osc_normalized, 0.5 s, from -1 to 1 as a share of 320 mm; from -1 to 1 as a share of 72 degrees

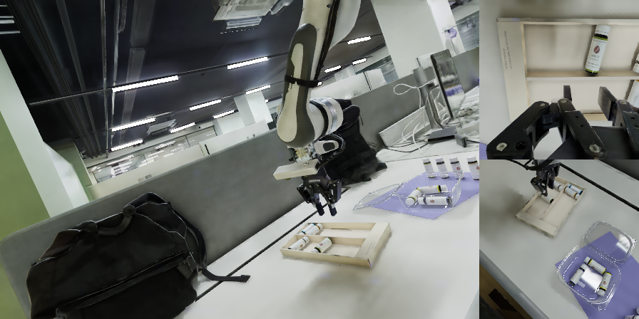R 573 75 111, 2 2 -100, 99 14 2, 33. Camera 75 582 391, 86 -51 -6, -49 -79 -38

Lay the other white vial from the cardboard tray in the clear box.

[0.023, 0.033, -0.016, -0.005, 0.001, -0.041, 0.21]
